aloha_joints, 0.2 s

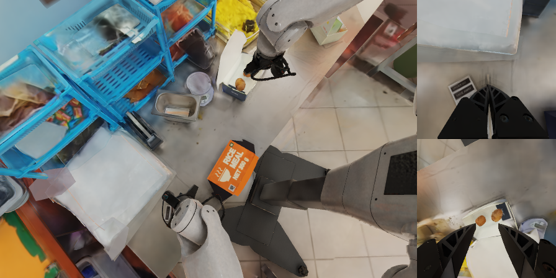R joints 51 -61 -73 -106 18 -17 54, 403 -286 173, 3 -22 -97, 53 83 -17, 43. L joints 9 -32 13 -99 -120 37 40, 480 244 36, 36 -5 -93, -17 -99 -1, 2. Camera 392 191 770, 11 -26 -96, -91 -41 1
[0.165, -0.550, 0.233, -1.720, -2.098, 0.648, 0.692, 0.03, 0.898, -1.058, -1.280, -1.846, 0.307, -0.292, 0.950, 0.48]

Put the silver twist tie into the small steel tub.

[0.123, -0.569, 0.190, -1.874, -2.223, 0.508, 0.923, 0.00, 0.898, -1.058, -1.280, -1.846, 0.307, -0.292, 0.950, 0.49]
